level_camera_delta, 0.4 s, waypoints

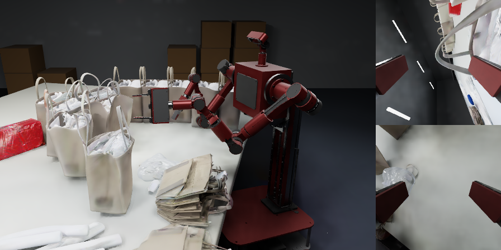R -86 688 2024, -48 83 -28, 5 34 94, 92. L -234 435 1429, -99 1 -12, 4 95 -30, 92. Camera 900, 0 34 94, 100 0 0

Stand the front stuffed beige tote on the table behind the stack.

done
